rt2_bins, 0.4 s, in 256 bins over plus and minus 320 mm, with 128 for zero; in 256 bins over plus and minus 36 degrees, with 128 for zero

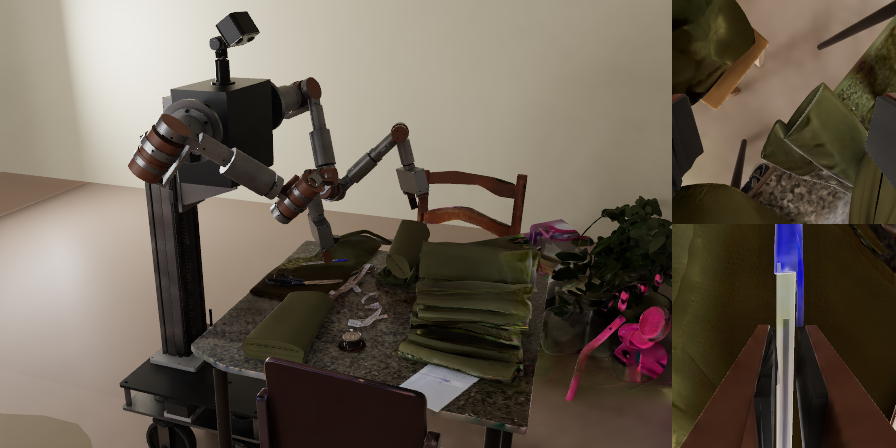R 239 110 59, 16 13 -98, 57 -82 -1, 8. L 463 450 154, 27 1 -96, 63 -76 17, 72. Camera 940 -1742 900, -32 88 -34, 94 34 0

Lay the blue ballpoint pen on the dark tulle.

0 128 128 126 127 128 128 242 128 128 128 128 128 128 0
